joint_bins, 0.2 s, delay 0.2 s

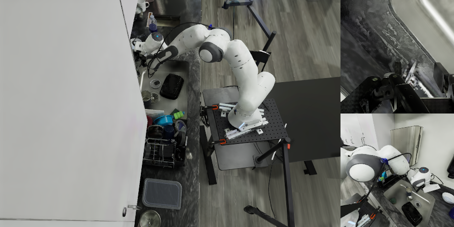R joints -47 47 9 -92 2 167 -81, 628 -498 235, 42 -21 -88, -48 77 -41, 45. Camera 524 559 1489, -5 -44 -89, -99 12 0

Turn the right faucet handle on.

128 128 128 128 128 128 129 129
